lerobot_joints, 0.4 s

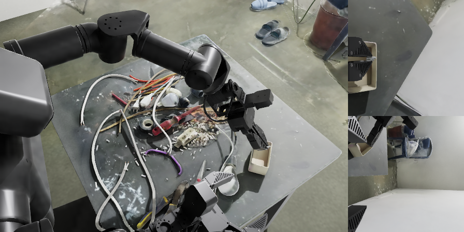R joints 7 -6 -11 -160 -18 73 3, 476 -225 232, 94 16 -29, 16 -99 -2, 108. L joints 88 168 74 -54 98 37 1, 668 -48 72, 47 -40 -79, -66 -75 0, 7. Camera 183 -428 897, 26 57 -78, 92 -40 1
{"right_j1.pos": 7.3, "right_j2.pos": -6.3, "right_j3.pos": -10.9, "right_j4.pos": -159.7, "right_j5.pos": -17.6, "right_j6.pos": 73.4, "right_j7.pos": 3.1, "right_grip.pos": 100, "left_j1.pos": 88.3, "left_j2.pos": 168.1, "left_j3.pos": 74.4, "left_j4.pos": -54.0, "left_j5.pos": 98.0, "left_j6.pos": 36.5, "left_j7.pos": 1.3, "left_grip.pos": 7}

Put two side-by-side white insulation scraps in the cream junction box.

{"right_j1.pos": 7.3, "right_j2.pos": -6.3, "right_j3.pos": -10.9, "right_j4.pos": -159.7, "right_j5.pos": -17.6, "right_j6.pos": 73.4, "right_j7.pos": 3.1, "right_grip.pos": 100, "left_j1.pos": 90.9, "left_j2.pos": 169.6, "left_j3.pos": 75.2, "left_j4.pos": -50.9, "left_j5.pos": 95.3, "left_j6.pos": 35.7, "left_j7.pos": -0.5, "left_grip.pos": 1}
